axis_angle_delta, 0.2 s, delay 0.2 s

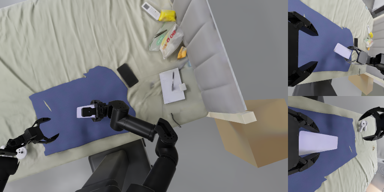R 399 -35 110, 13 61 -78, 97 -22 -1, 80. L 379 178 162, 13 -61 -78, -97 -23 1, 94. Camera 331 -357 1195, 5 -1 -100, -32 -95 0

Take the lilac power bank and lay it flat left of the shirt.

right position: 0.6 7.2 0.6; rotation: 0.01 -0.05 1.00 12.6; gripper: 3.9
left position: 2.7 -5.7 0.4; rotation: -0.01 -0.08 -1.00 13.4
